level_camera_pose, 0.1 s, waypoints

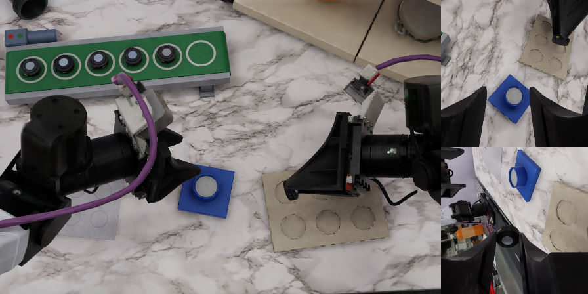R 121 751 234, -89 43 16, 45 89 9, 29. L -40 720 262, 86 32 39, 46 -18 -87, 49. Camera 853, 1 94 35, 100 -1 0
R530688308411543516545589509029 L490680316586532539546482413049

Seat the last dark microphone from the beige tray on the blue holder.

R521682310403517515518598505018 L498678309596511526526493404050
